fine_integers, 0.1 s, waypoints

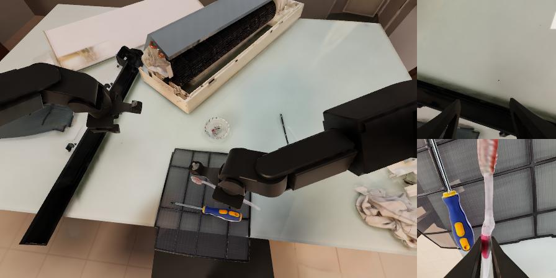R 338 -27 79, -2 3 -100, 93 -37 -3, 11. L 544 305 116, 22 1 -98, -97 -5 -22, 60. Base. Camera 216 27 582, 50 0 -87, 0 -100 0
33844,-2708,7935,-25709,-17400,70,1083,54369,30526,11628,-21581,20444,-2316,5960,0,0,0

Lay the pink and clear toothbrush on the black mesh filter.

33773,-1551,7333,-25267,-18089,155,0,54384,30514,11645,-21562,20354,-2493,6014,-15,1,2
